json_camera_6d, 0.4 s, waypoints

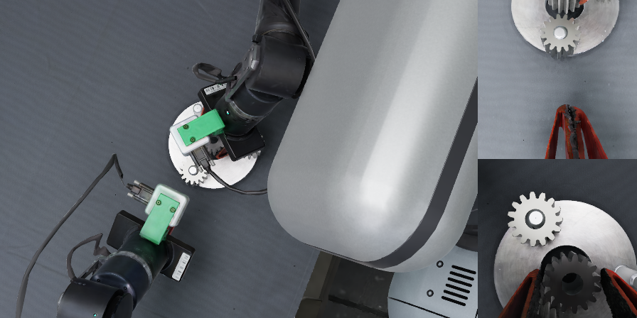R -39 -29 939, -37 33 87, -46 -88 14, 42. L -98 89 891, 24 -33 91, 89 45 -7, 0. Camera 960, 0 -17 -99
{"right": {"position": [-0.039, -0.029, 0.939], "rotation": [-0.810, 0.345, -0.475, -0.455, -0.880, 0.137], "gripper": 0.042}, "left": {"position": [-0.098, 0.089, 0.891], "rotation": [0.390, -0.831, -0.398, 0.890, 0.451, -0.070], "gripper": 0.000}}

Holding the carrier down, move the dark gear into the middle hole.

{"right": {"position": [-0.037, -0.026, 0.943], "rotation": [-0.803, 0.358, -0.477, -0.470, -0.872, 0.138], "gripper": 0.030}, "left": {"position": [-0.098, 0.089, 0.891], "rotation": [0.398, -0.827, -0.398, 0.886, 0.459, -0.067], "gripper": 0.000}}
